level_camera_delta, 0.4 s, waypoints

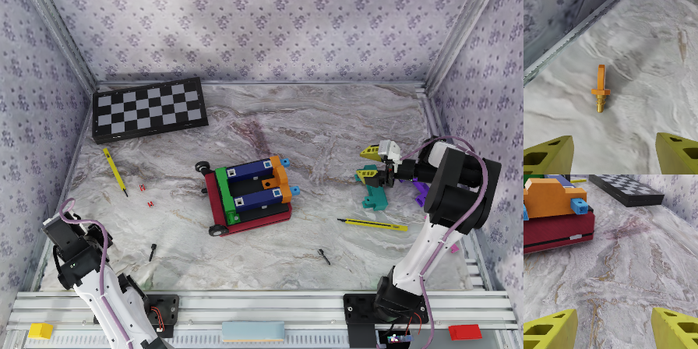R 273 849 530, -90 27 33, 30 -15 94, 48. L -439 867 318, -44 75 49, 72 -2 69, 52. Camera 953, 0 86 50, 100 0 0

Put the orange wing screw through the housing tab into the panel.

R500500500500500500501 L473527512505504509501
